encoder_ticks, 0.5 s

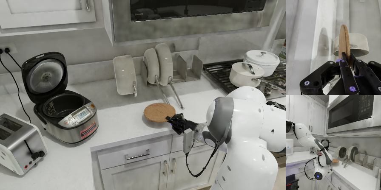R joints -56 13 22 -137 104 111 -63, 581 -119 68, 82 56 -10, 9 4 99, 8. Camera -153 253 810, 78 -24 -58, -30 -95 0
1415,2201,2302,486,3237,3312,1330,8

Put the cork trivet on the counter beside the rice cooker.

1478,2208,2329,462,3296,3388,1280,0
